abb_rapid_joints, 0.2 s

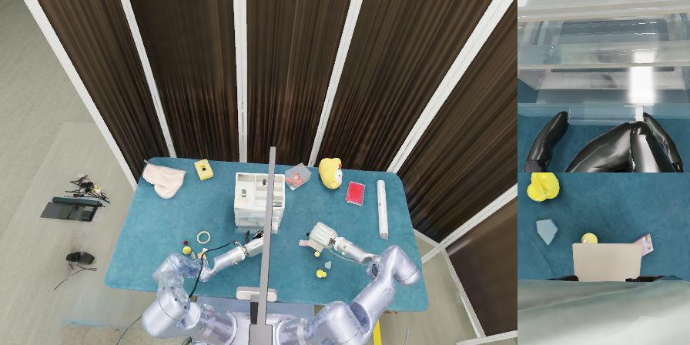R joints 44 -74 -5 -70 -108 53 -12, 413 -242 85, 6 -3 -100, 48 88 1, 59, tips -8 92 120, -20 140 139, -23 80 86, -37 79 75, -49 78 59. L joints -49 -118 -4 -43 102 55 79, 436 33 48, 71 13 -69, 10 -99 -7, 67, tips 29 83 124, 44 139 136, 40 80 83, 47 80 63, 64 78 56. Camera -137 0 1352, 57 4 -82, 9 -100 2
T_ROB_R: MoveAbsJ [43.7,-73.9,-5.4,-69.9,-107.6,53.0,-12.2], vmax, fine, tool0;
T_ROB_R: g_MoveTo 59.1;
T_ROB_R: Set_thumb [-7.9,92.1,119.9];
T_ROB_R: Set_index [-20.0,140.1,138.9];
T_ROB_R: Set_middle [-22.8,80.4,85.8];
T_ROB_R: Set_ring [-37.3,78.6,74.6];
T_ROB_R: Set_little [-48.8,78.1,59.3];
T_ROB_L: MoveAbsJ [-49.4,-118.0,-3.6,-43.5,102.3,55.3,79.2], vmax, fine, tool0;
T_ROB_L: g_MoveTo 67.3;
T_ROB_L: Set_thumb [28.6,83.1,123.9];
T_ROB_L: Set_index [44.0,139.1,136.2];
T_ROB_L: Set_middle [40.0,79.9,82.7];
T_ROB_L: Set_ring [47.4,79.7,62.6];
T_ROB_L: Set_little [64.3,78.1,55.5];

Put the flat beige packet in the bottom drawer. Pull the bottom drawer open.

T_ROB_R: MoveAbsJ [47.7,-74.0,-8.1,-66.1,-115.6,58.6,-9.6], vmax, fine, tool0;
T_ROB_R: g_MoveTo 49.7;
T_ROB_R: Set_thumb [-8.0,91.7,120.4];
T_ROB_L: MoveAbsJ [-44.2,-116.1,-3.5,-53.8,101.3,54.9,88.9], vmax, fine, tool0;
T_ROB_L: g_MoveTo 57.7;
T_ROB_L: Set_thumb [28.6,83.1,124.0];
